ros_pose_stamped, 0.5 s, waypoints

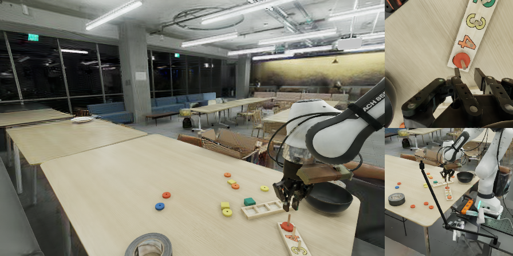R 359 -25 95, 1 0 -100, 56 83 1, 26. Camera 217 571 498, 68 -69 -25, -72 -70 -1
pose: {position: {x: 0.3593, y: -0.0249, z: 0.0947}, orientation: {x: 0.290, y: 0.957, z: 0.003, w: 0.004}}
gripper: {position: 0.0263}

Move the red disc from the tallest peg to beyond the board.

pose: {position: {x: 0.3603, y: -0.0236, z: 0.0249}, orientation: {x: 0.290, y: 0.957, z: 0.003, w: -0.001}}
gripper: {position: 0.0565}
